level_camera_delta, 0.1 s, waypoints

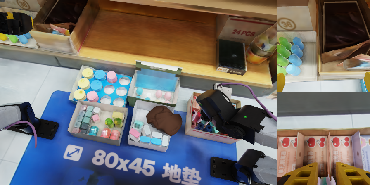R 275 623 273, 15 77 62, 97 -1 -22, 18. L -409 404 495, 17 57 80, 98 0 -21, 93. Camera 703, 0 88 47, 100 0 0

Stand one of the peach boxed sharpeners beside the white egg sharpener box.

R501501499498499500483 L500500500
